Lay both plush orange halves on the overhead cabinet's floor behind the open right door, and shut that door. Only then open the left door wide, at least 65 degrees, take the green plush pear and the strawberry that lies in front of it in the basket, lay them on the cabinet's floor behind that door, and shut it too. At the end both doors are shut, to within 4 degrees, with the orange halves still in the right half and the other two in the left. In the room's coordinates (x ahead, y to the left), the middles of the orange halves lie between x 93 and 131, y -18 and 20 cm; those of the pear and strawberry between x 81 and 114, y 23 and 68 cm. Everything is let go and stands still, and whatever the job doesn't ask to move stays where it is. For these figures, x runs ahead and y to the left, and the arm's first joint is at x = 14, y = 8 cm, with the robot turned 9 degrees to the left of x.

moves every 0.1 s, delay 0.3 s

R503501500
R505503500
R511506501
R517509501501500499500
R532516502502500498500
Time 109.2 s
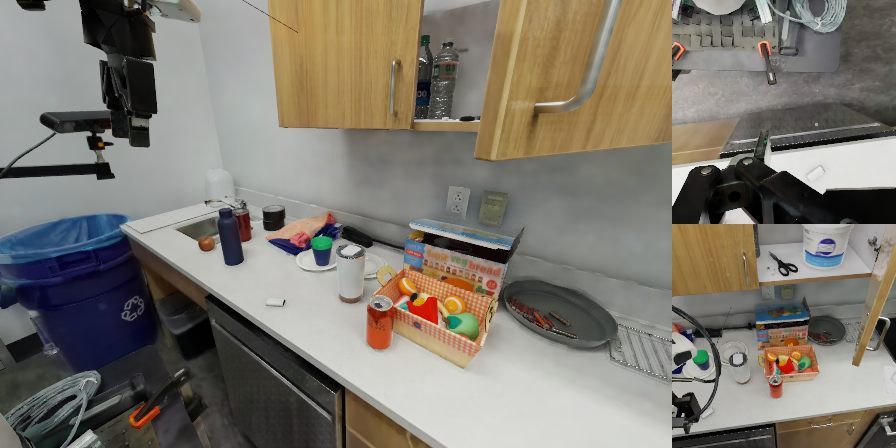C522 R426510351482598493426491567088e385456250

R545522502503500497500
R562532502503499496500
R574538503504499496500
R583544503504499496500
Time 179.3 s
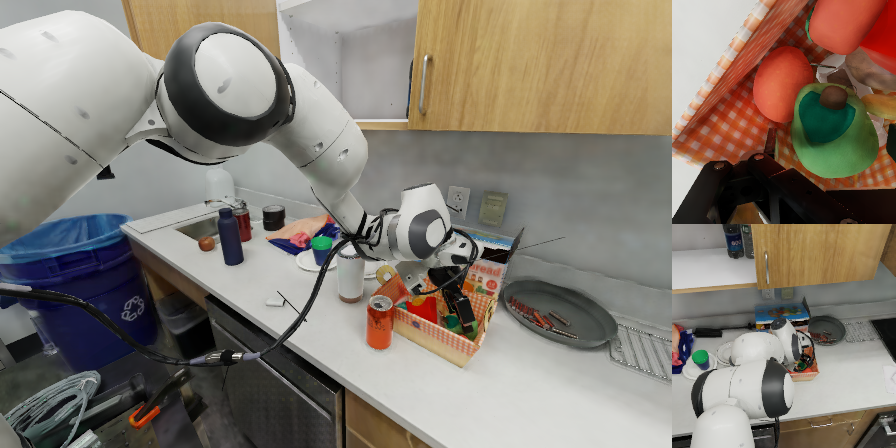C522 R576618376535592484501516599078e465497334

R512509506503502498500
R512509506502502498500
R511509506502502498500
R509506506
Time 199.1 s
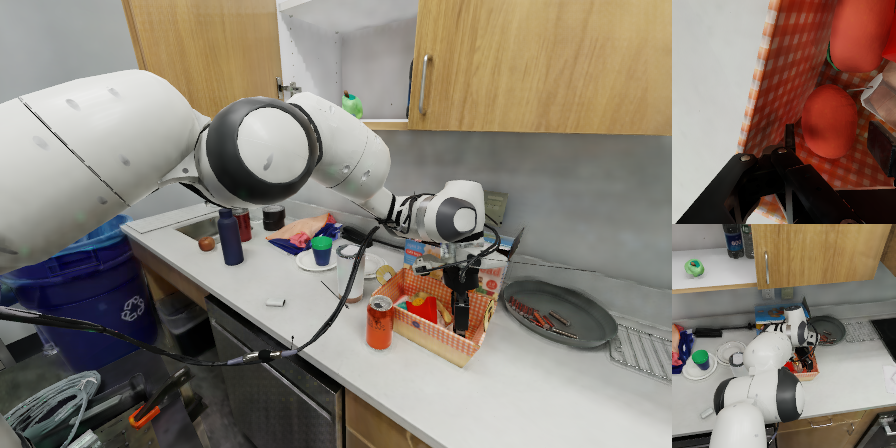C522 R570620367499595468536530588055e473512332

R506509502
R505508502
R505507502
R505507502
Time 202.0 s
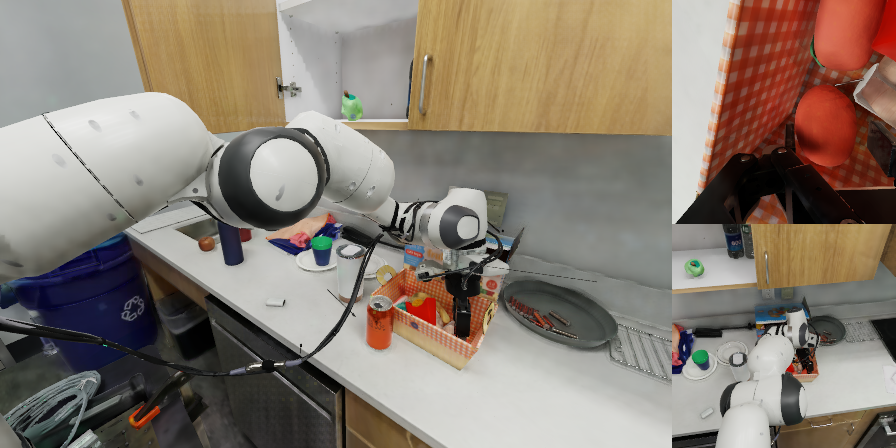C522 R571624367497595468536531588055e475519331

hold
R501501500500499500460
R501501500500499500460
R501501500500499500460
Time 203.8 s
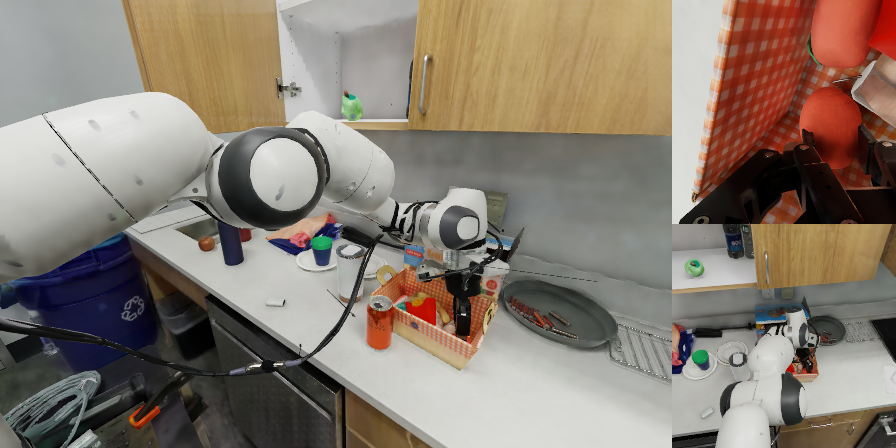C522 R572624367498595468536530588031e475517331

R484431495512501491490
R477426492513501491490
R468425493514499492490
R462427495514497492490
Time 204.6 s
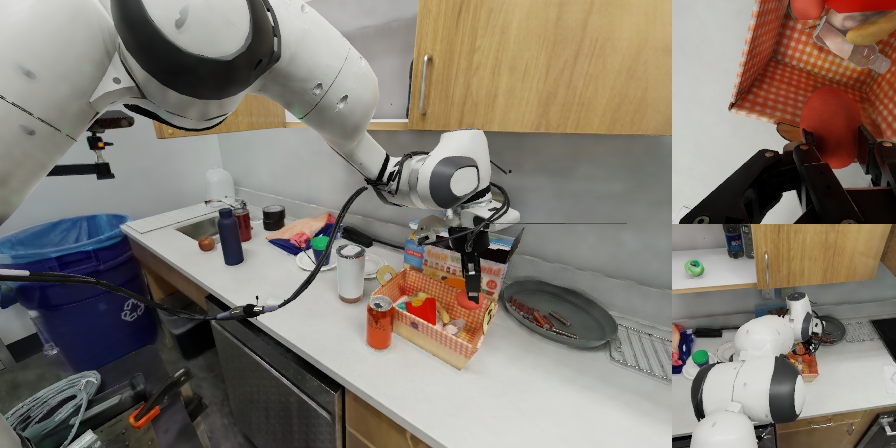C522 R574592371518598489536504593031e463484326

R428439521501464502490
R432438521500463502490
R436434520500466500490
R440431521501469498490
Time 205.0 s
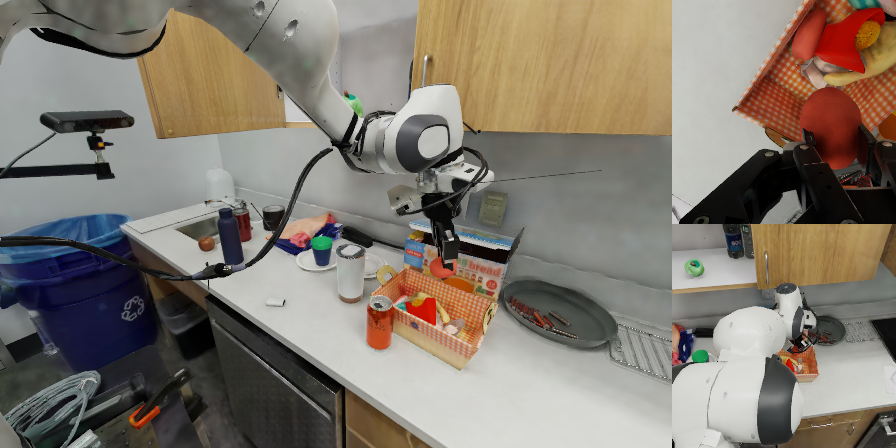C522 R558575377519598498507501600031e451467319

R444425524503474494490
R446422526505478491490
R451418527506480489490
R454416528506481488490
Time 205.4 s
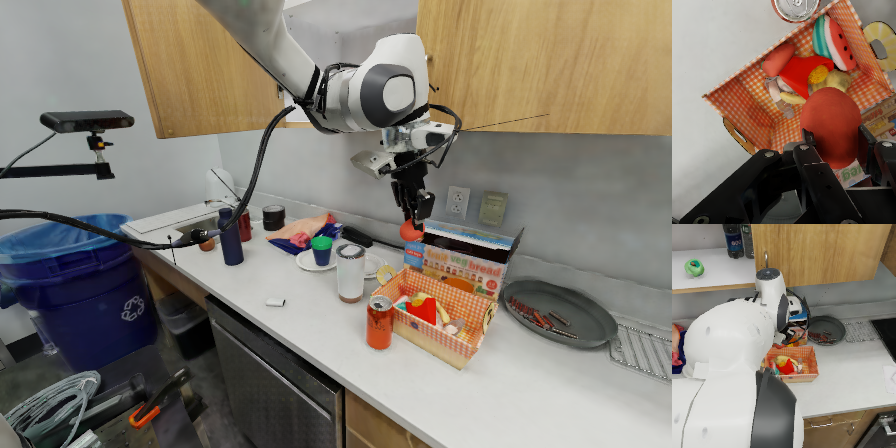C522 R542556387519598507472499596031e440457310

R459415529507482488490
R462416530507482487490
R465417531506482487490
R468416533506482487490
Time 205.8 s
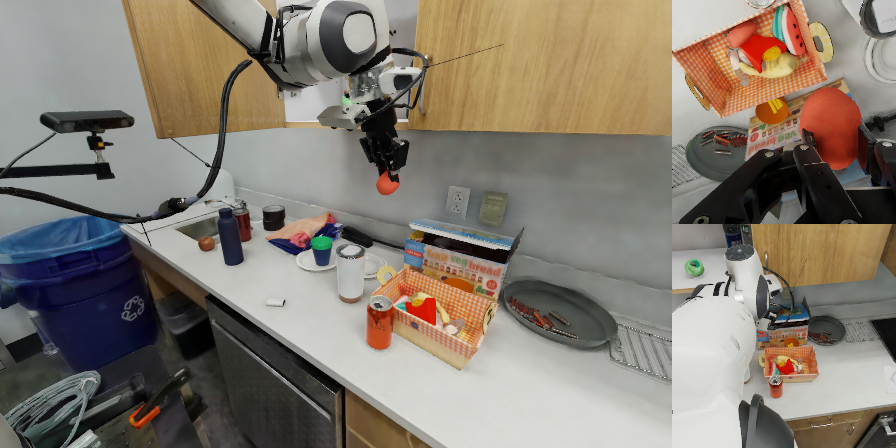C522 R529531398527595518452497588031e430450301

R477422539507482487490
R485429543507482487490
R500446548507486488490
R512460554508490490490
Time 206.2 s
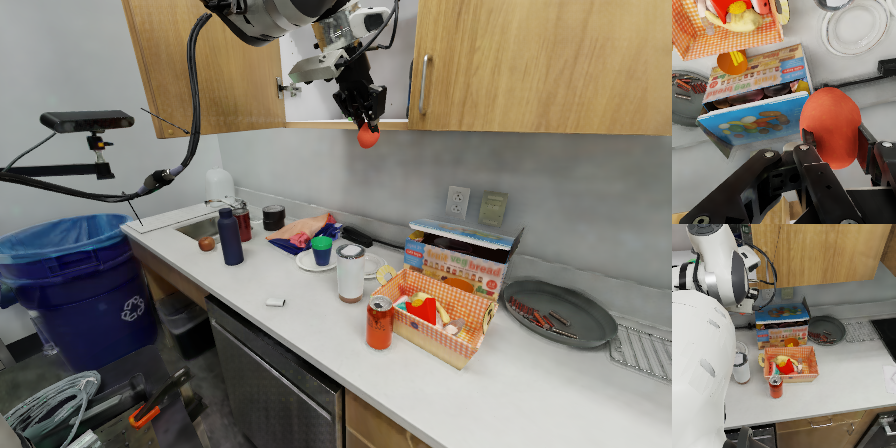C522 R519507409534589531436497577031e423447294

R525478560509494491490
R535491566509495493490
R539500565508496494490
R539503563508497495490
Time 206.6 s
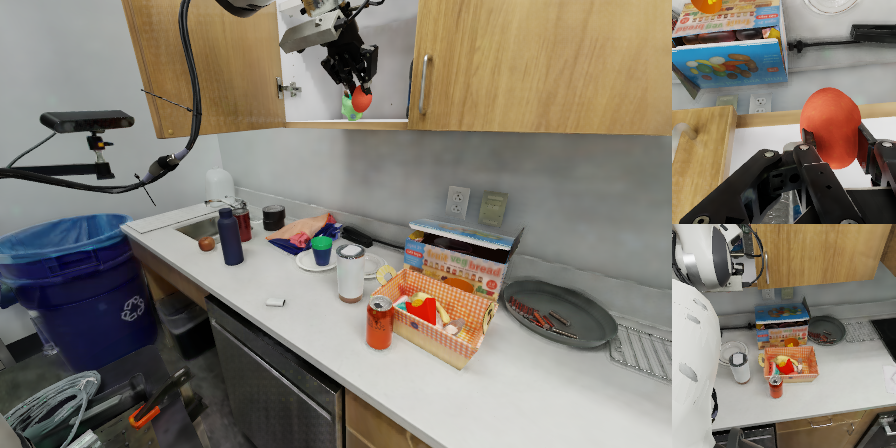C522 R517489421539581543426501567031e423448296

R533503551507498497490
R527503540506498498490
R519504527505499499490
R513505518504499500490
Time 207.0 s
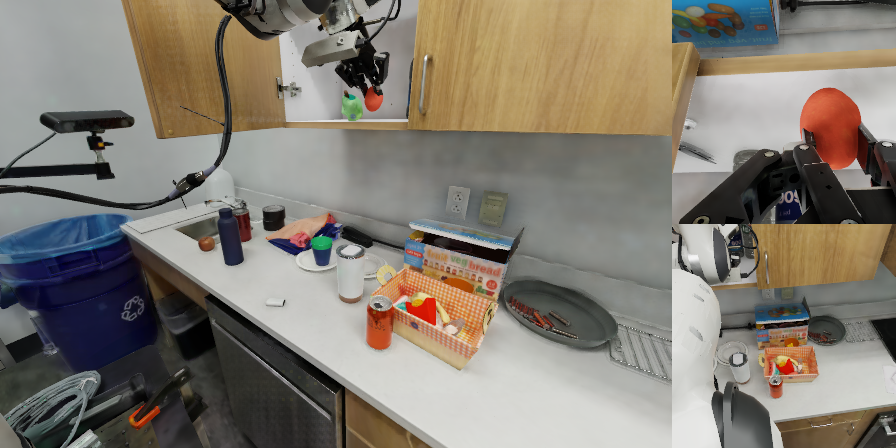C522 R526490437543575549423502564031e430452307

R508506513503499501490
R505506509
R504503508
R503500507503500501490
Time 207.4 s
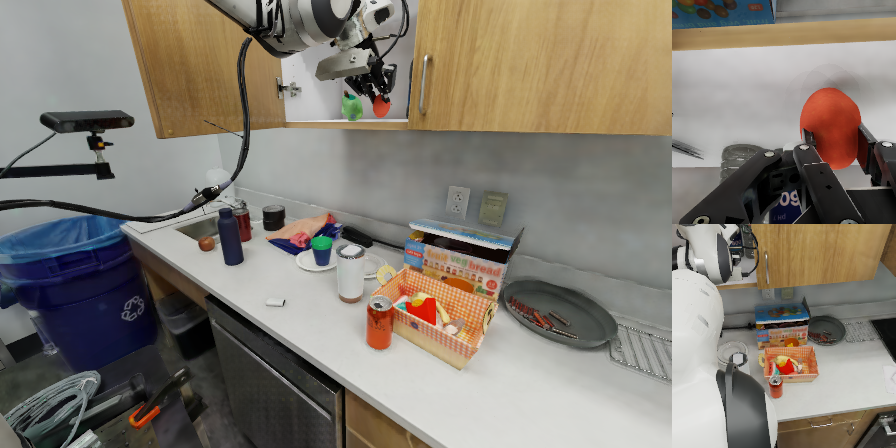C522 R532494444544573551423502563031e435456314

R502498506
R502498505
R502498505
R502498505
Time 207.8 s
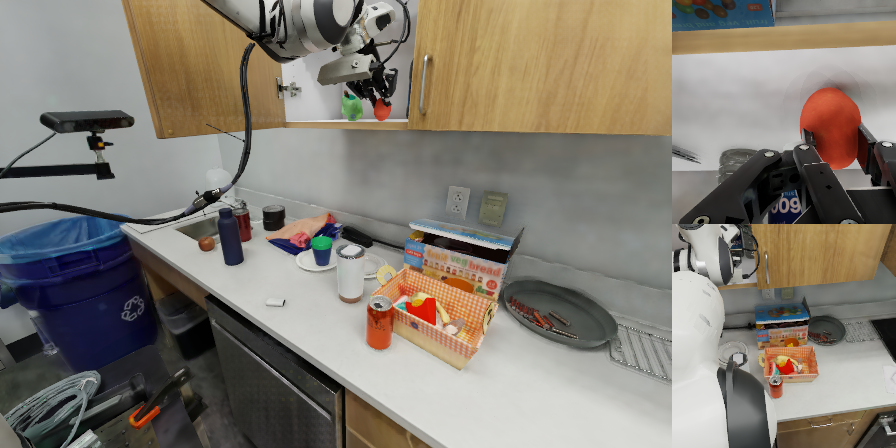C522 R533496445544573552423502563031e435457315

R502499505
R501499504
R501499503
R500499502
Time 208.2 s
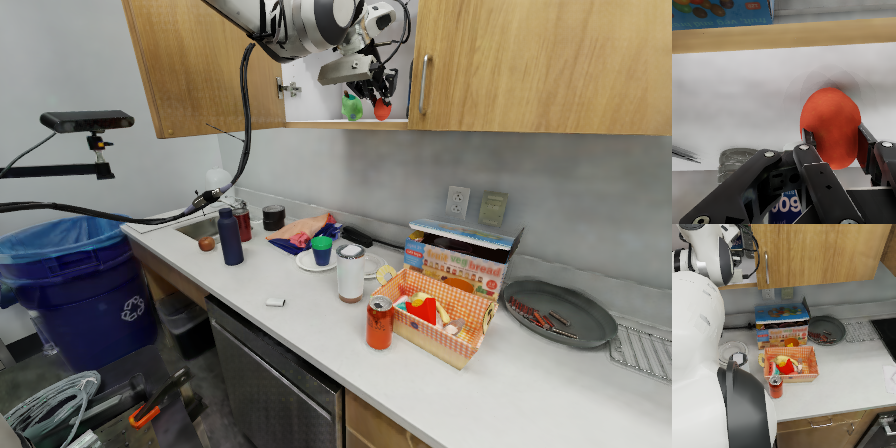C522 R533495445544573553423501563031e435457315

hold
hold
hold
hold
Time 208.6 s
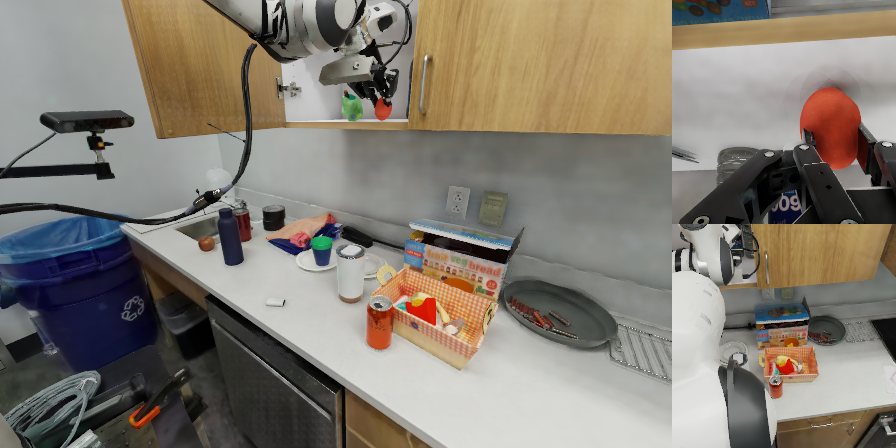C522 R533495446544572553423500563031e436458316

R499500499500500500525
R499500499500500500525
R499500499500500500525
R499500499500500500518
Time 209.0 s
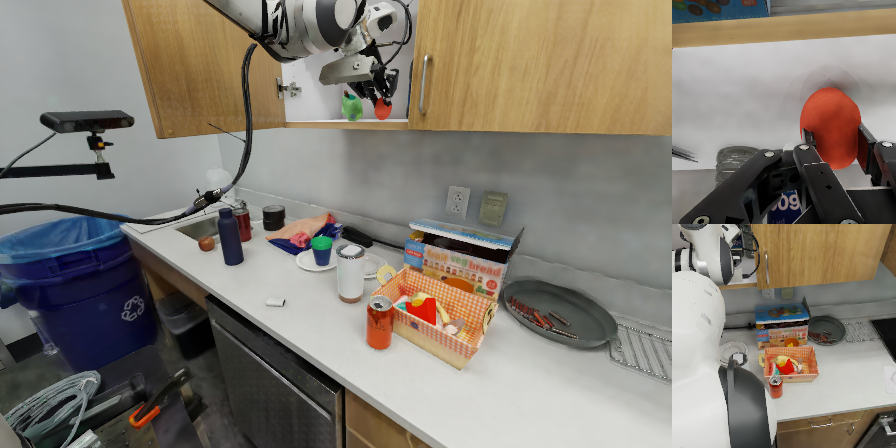C522 R533495447544572554423500563031e436458316

R499500499500500500506
hold
hold
hold
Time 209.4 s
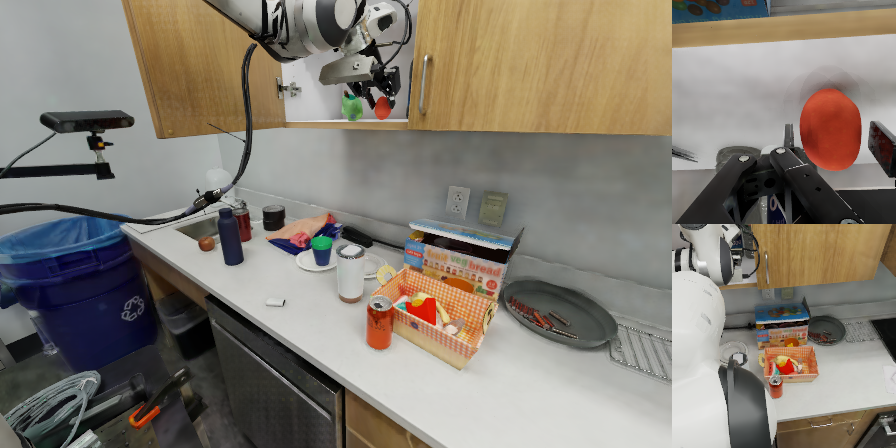C522 R533495447544572554423500563056e436458316

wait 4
R497495496
R494490493
R488478485
R482467477
R473466465498500501500
R465471455497501502500
R456484442495502503500
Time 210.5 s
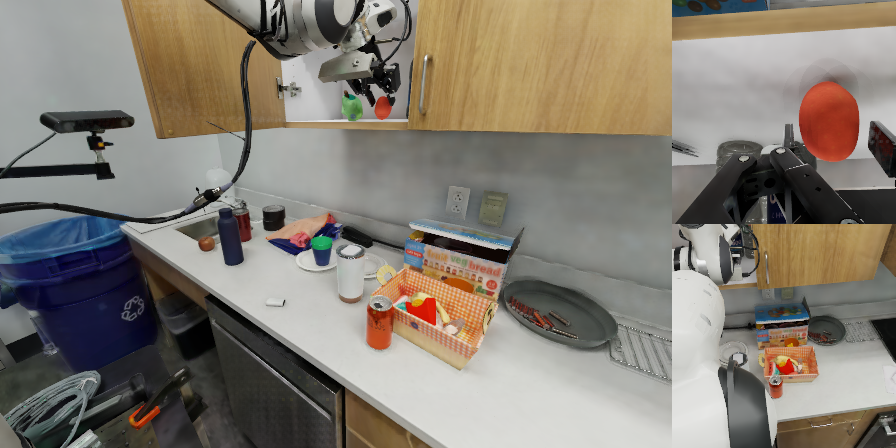C522 R533492446544571554423500563056e435457314

R450496432494503504500
R443503421493505504460
R439506413493507504460
R436504408493508505460
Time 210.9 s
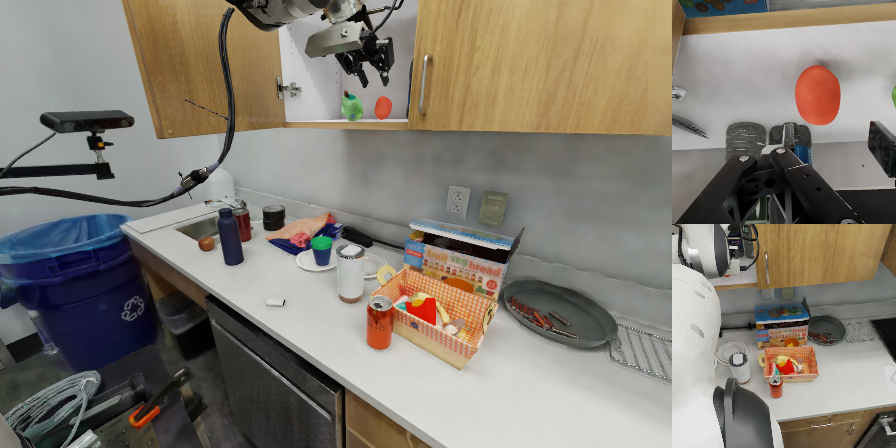C522 R525482437543572554422499563056e429452305

R434501405493508505460
R434499405494508504474
R435497407494509504485
R435496410495510502500
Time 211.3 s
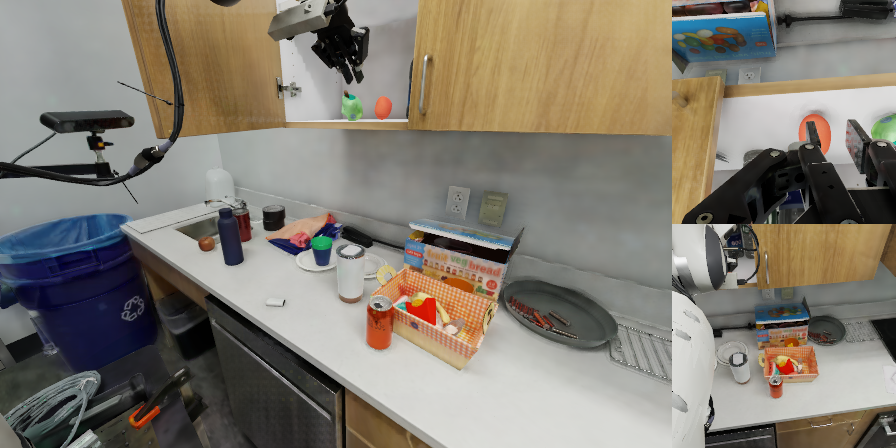C522 R510482417541577549424499565020e417446287

R435495412496510501500
R435494415498511499500
R436493416499511498500
R435492418500512496500
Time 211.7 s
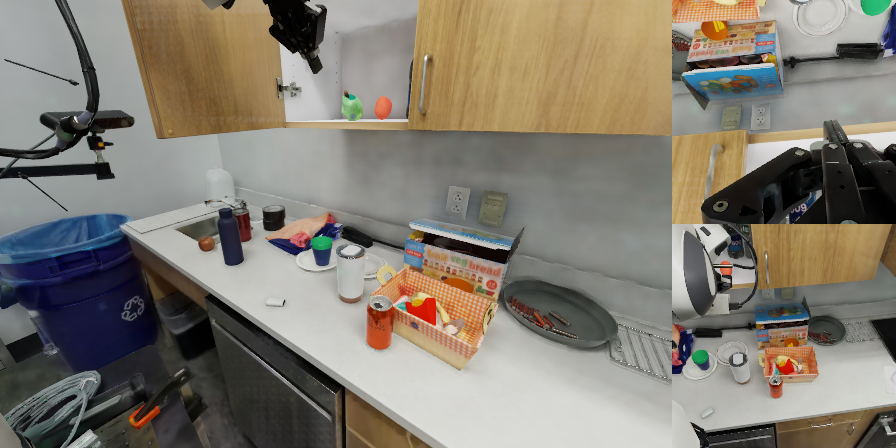C522 R491479394538582543427498568000e402448265

R435491420501512496500
R433490424502512495500
R433489427502512496500
R428488440503512496500
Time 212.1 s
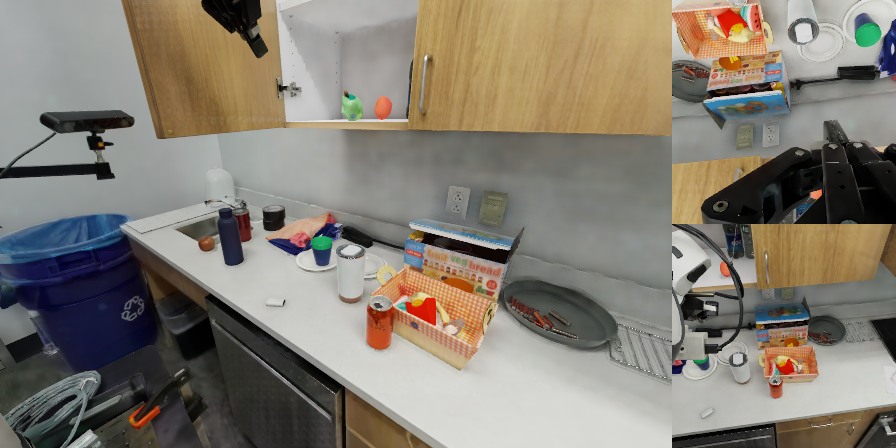C522 R469475374540582540430499571000e388457246

R423487452504512497500
R419486475506511496500
R418484493507511495500
R421481512507510494500
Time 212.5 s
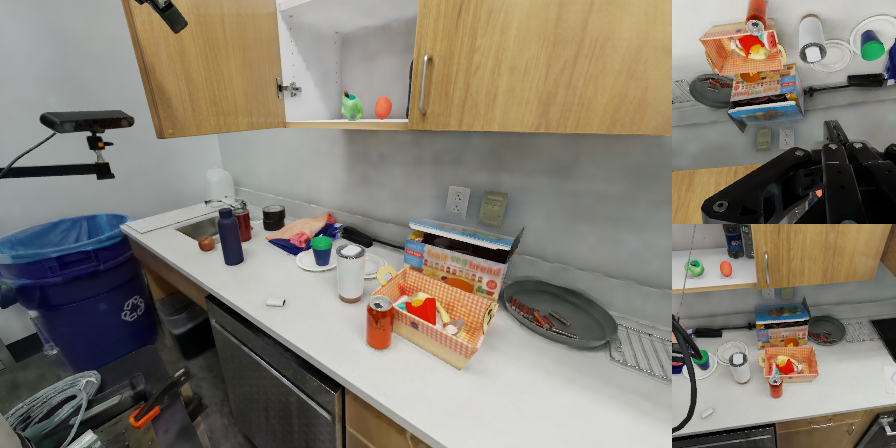C522 R447471356547581537436503576000e376472232

R426479524507510494500
R441479533507510495500
R454478538506510496500
R476480544505510498500
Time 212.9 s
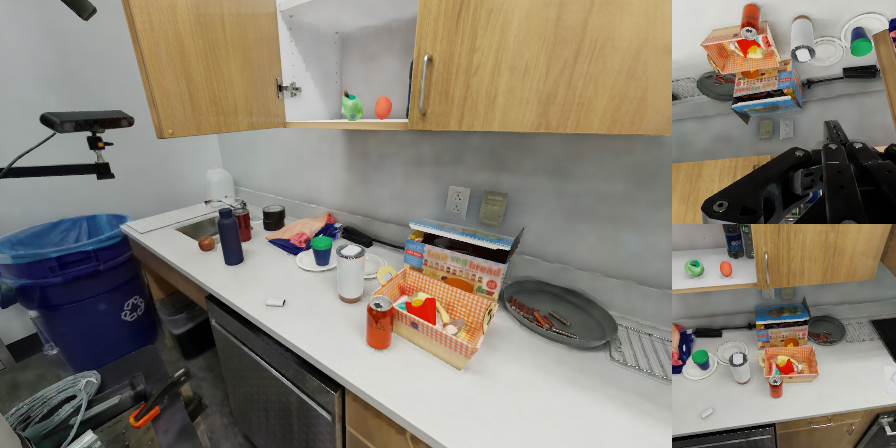C522 R421468355555575538440503580000e368481229

R493481550505509499500
R512482552505508499500
R524484553506507500500
R531486549506507500500
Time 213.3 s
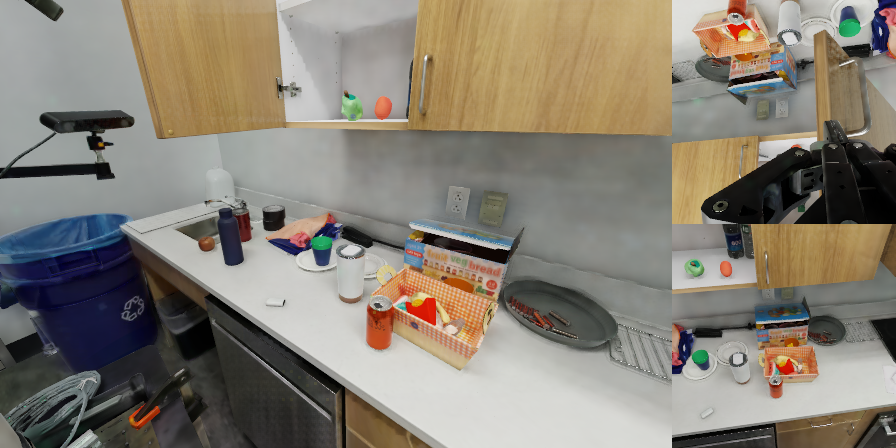C522 R405465366563568538445505584000e361481237

R534486545506506499500
R530486537506506498500
R526485529506506498500
R518484518505506498500
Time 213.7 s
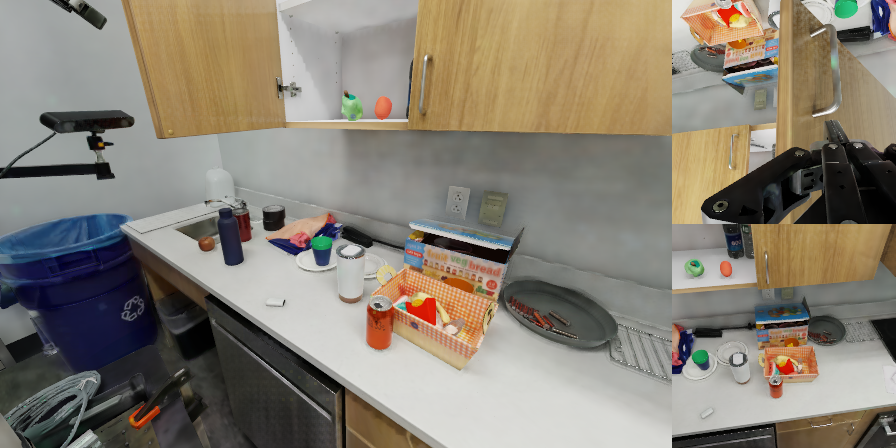C522 R409464382566565537448504586000e358475249

R513484510504505498500
R509484504504504498500
R507484500504504498500
R507484499504504498500
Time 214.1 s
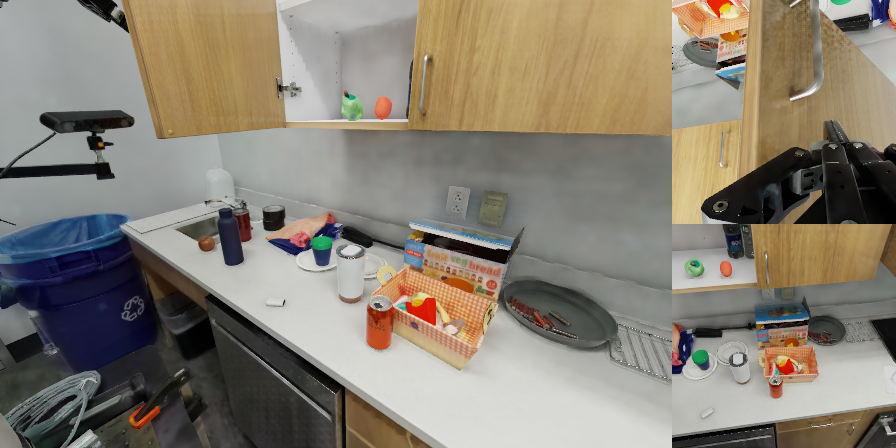C522 R415464391567565537450502586000e357471257

R507485498504504498500
R507485498504504498500
R507486498504505498500
R506488499503504499500
R504492499502502500500
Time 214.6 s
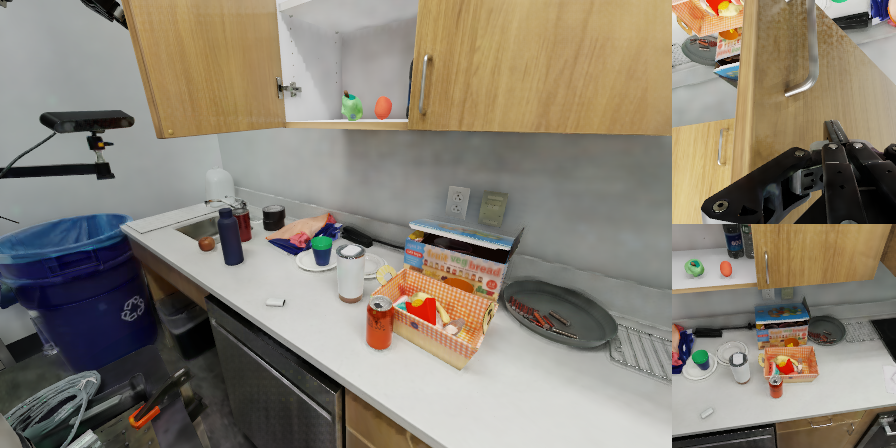C522 R416463392567564537450502587000e358470258

R503496499
R502499499
hold
R499501498
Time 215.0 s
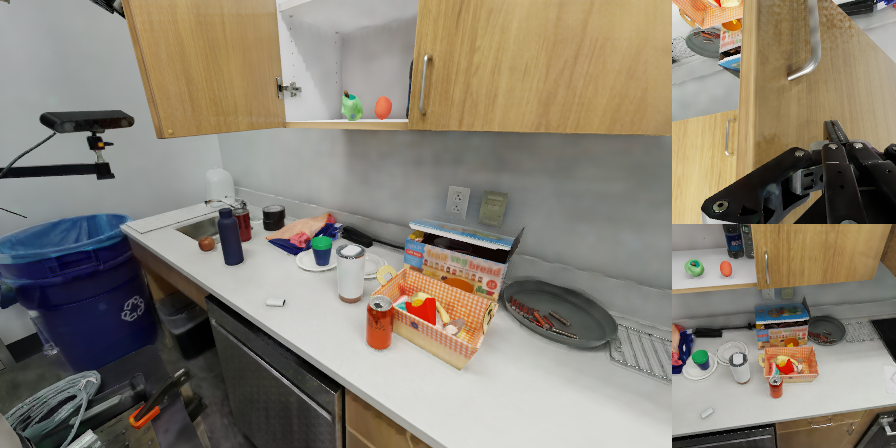C522 R417460392570561537453500588000e358470258

R498501498
R498501498
R498501498
R499501498
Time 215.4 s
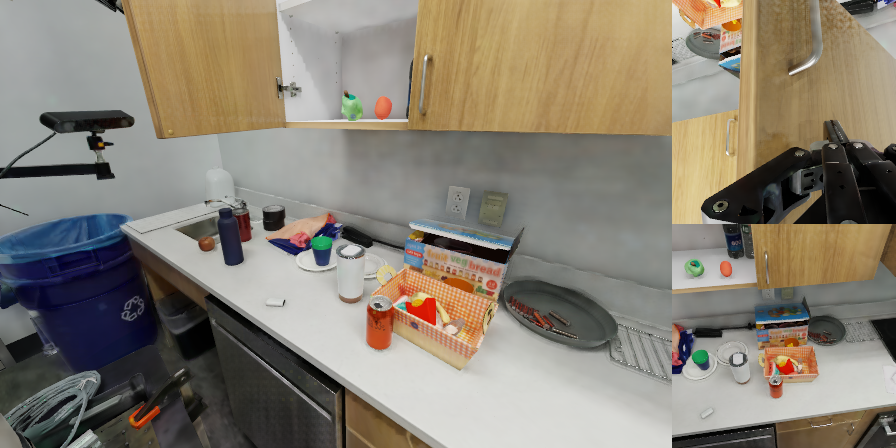C522 R418460392569562537453500588000e359469258

R499501498
hold
hold
hold
hold
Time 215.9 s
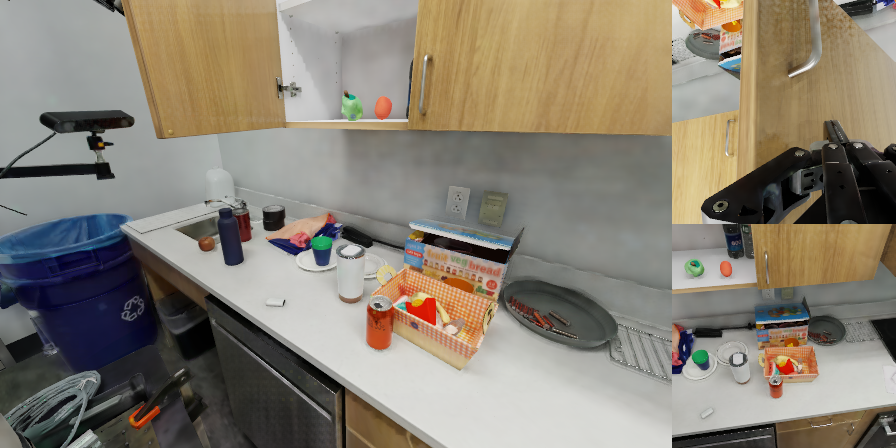C522 R417460392569562537453500588000e359469258

R506501497
R512501495
R518501493
R522502492
R528503491
R533503491500496499500
R543503489499494498500
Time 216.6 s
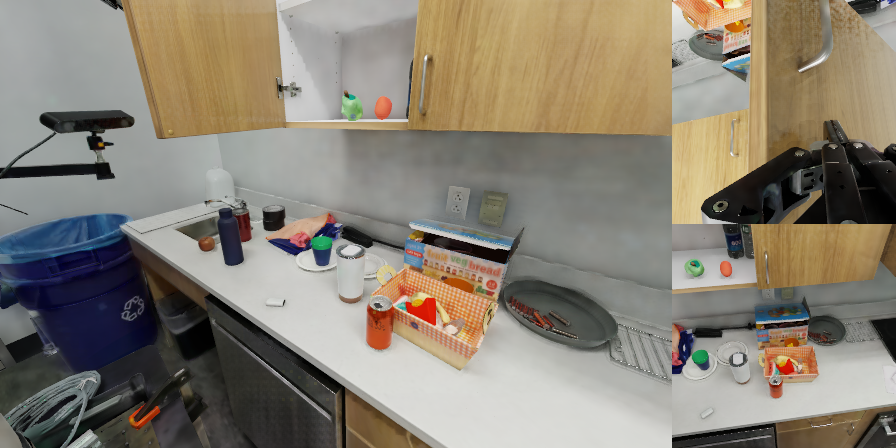C522 R420459390569562536454499589000e359469257

R551502487499493498500
R563503486499493498500
R572503486499492498500
R580503489499491497500
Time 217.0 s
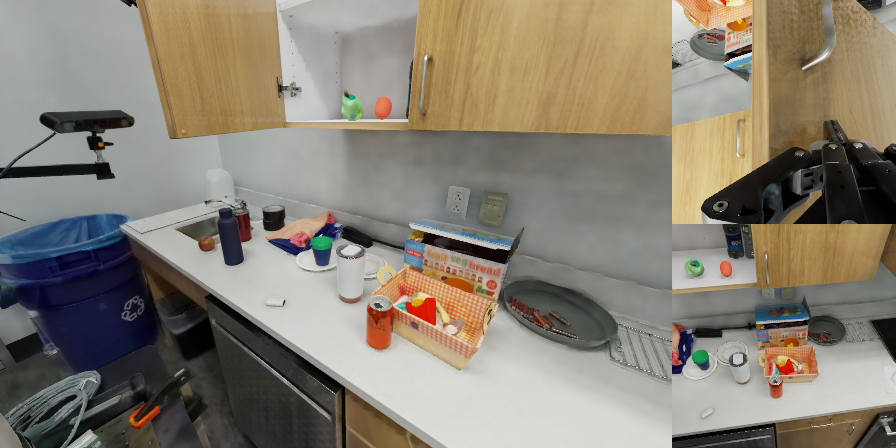C522 R429459388568563537453498588000e361468256

R585503494499491498500
R586503501499491498500
R586502507499491498500
R585501516499490498500
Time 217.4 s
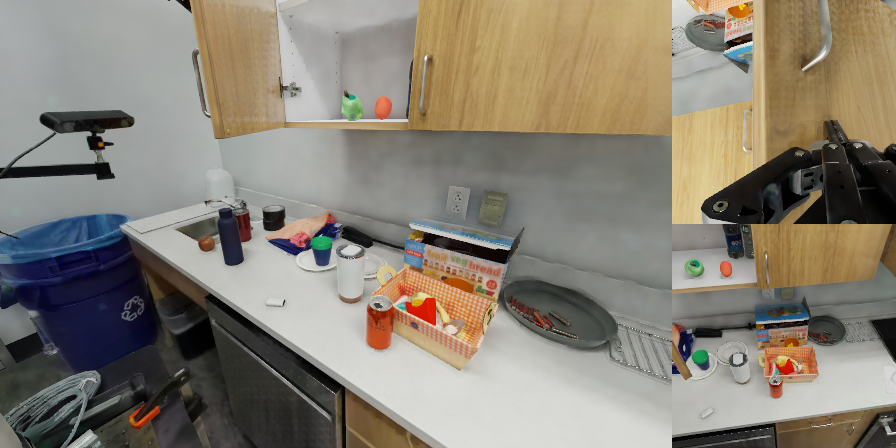C522 R450459384567562541449498586000e366465254

R585499521499490498500
R584497527499491498500
R584493533499491498500
R582490540500491498500
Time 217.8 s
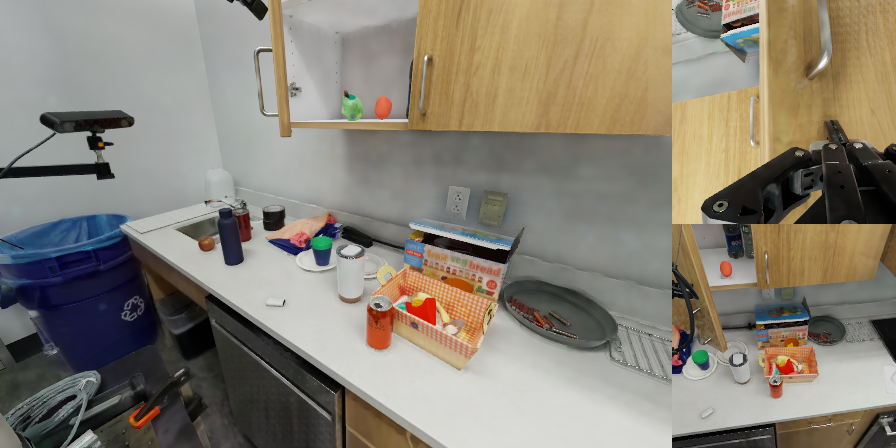C522 R476461384563562545443499582000e375458258

R582488544500491498500
R575488546500492498500
R567487547501492499500
R555486544502493499500
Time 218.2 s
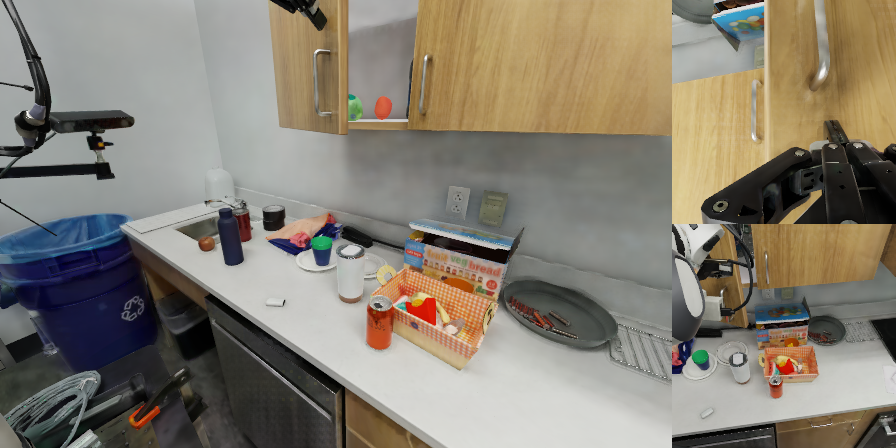C522 R499463392560563549437500578000e390450267

R546484540502493499500
R538483535503493499500
R532482531503494499500
R526483526503494499500
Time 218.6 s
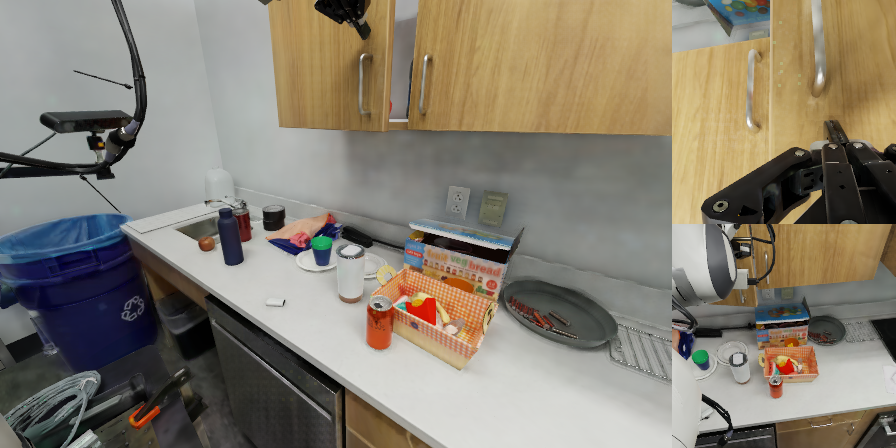C522 R518464403558564551433501574000e407446280

R522483523503495499500
R517484518503496499500
R513484514503496499500
R510484511503497499500
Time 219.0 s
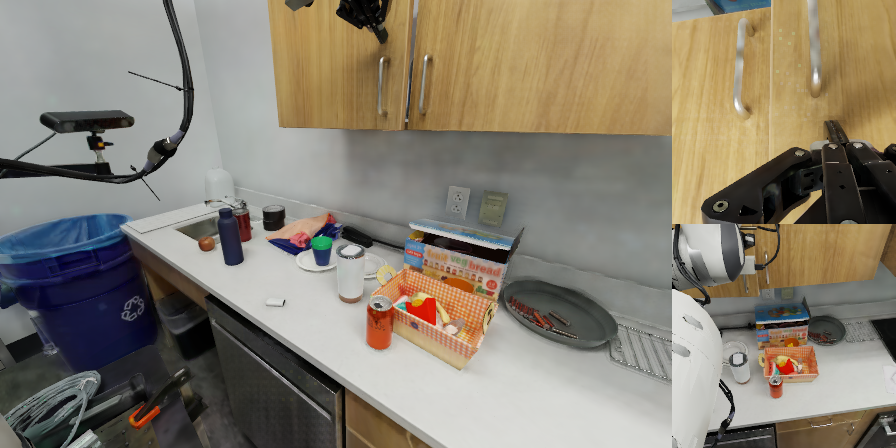C522 R527464412556564552431502572000e416446288

R509484509503497500500
R507484506503497500500
R505485504503497500500
R504486502503497500500
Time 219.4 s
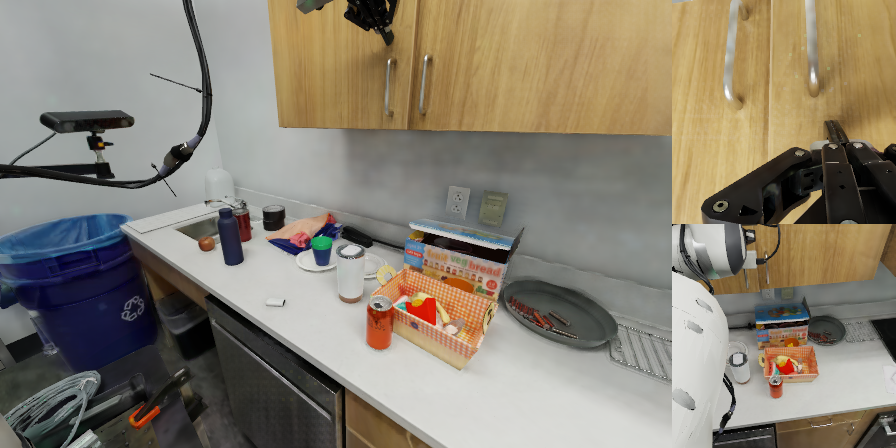C522 R531464416556564553430502571000e420447292

R502486501503498500500
R502486501503498500500
R502486501503498500500
R502488500502498500500
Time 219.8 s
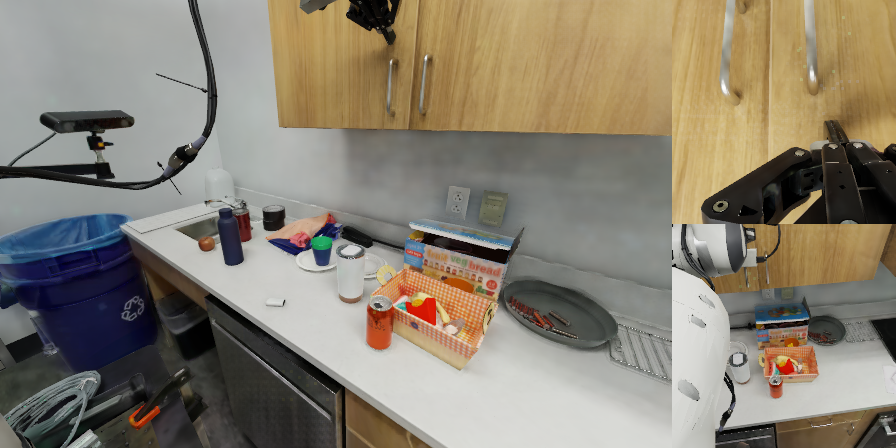C522 R531464417556563554430502571000e421447293

R502492500
R501497500
hold
hold
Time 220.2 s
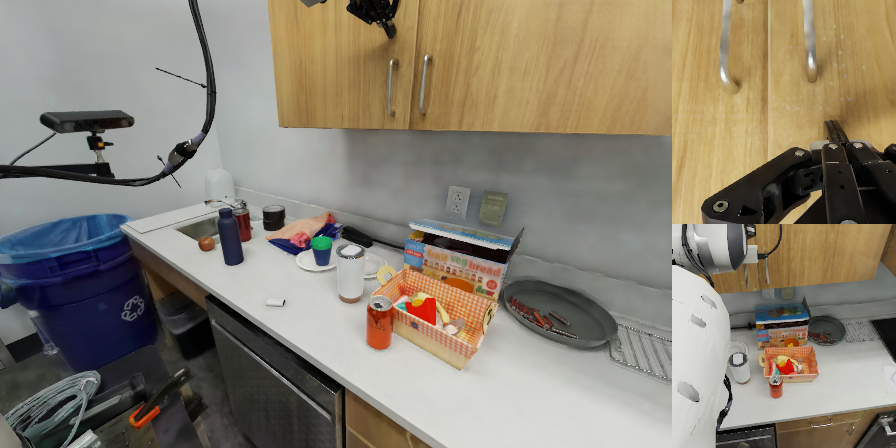C522 R532460417555562556429500570000e421447293

hold
R496501495
R492501489
R483500478500500500540
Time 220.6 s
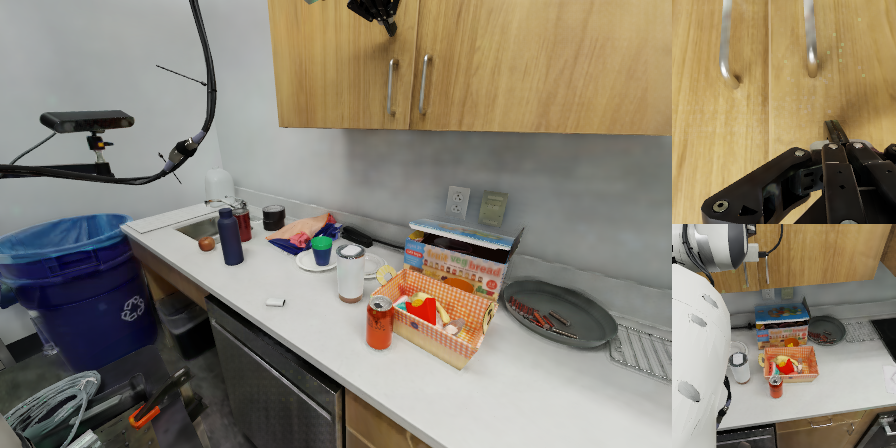C522 R532460417554562556428500570000e422447293

R474500466500500499540
R464501453500500499540
R457502444500501499540
R454503441500501499540
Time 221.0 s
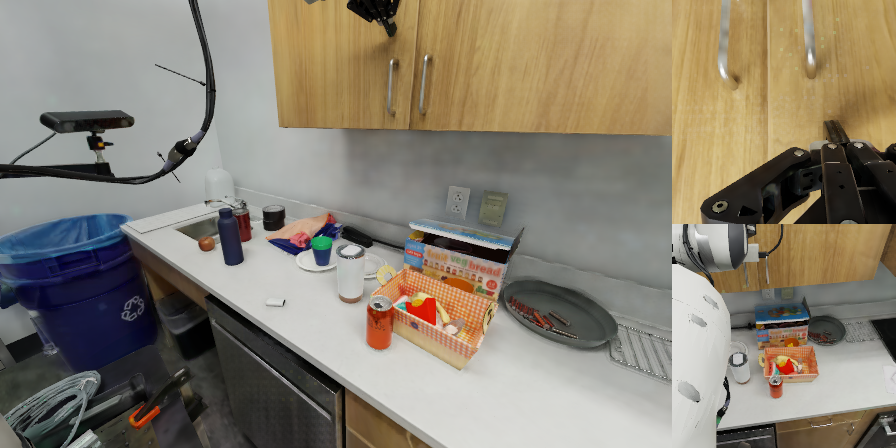C522 R531460417554562557428499569007e421447292

R453505441500501499540
R459507449500501500539
R464508456500501500528
R472509466500500500516
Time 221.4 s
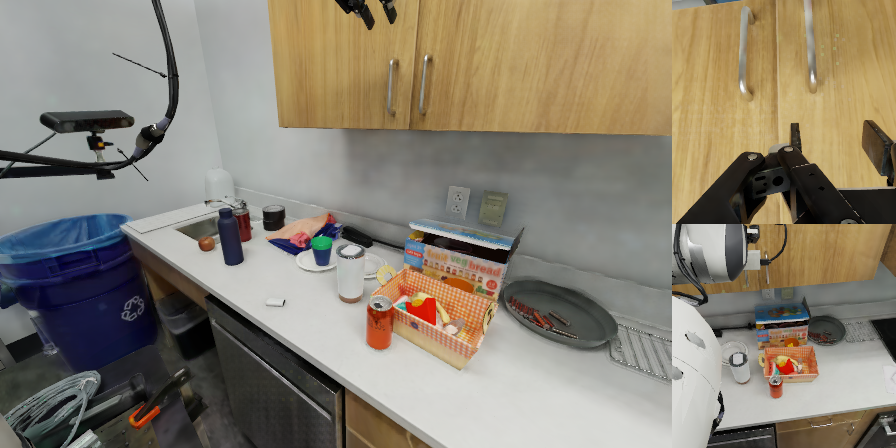C522 R524458406554562557428500569054e412446283

R479509475
R485509482
R488508487
R490507489
